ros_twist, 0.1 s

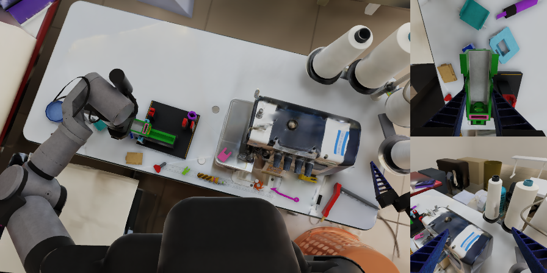R 243 -417 390, 89 36 -27, 38 -93 2, 103. L 377 225 107, 1 3 -100, 95 -30 0, 40. Camera 145 -1 1159, 18 0 -98, 0 -100 0

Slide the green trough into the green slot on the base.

right_twist: {linear: {x: 0.000, y: 0.000, z: 0.000}, angular: {x: 0.00, y: 0.00, z: 0.00}}
right_gripper: {position: 0.103}
left_twist: {linear: {x: 0.005, y: 0.002, z: -0.026}, angular: {x: 0.00, y: 0.00, z: 0.00}}
left_gripper: {position: 0.000}
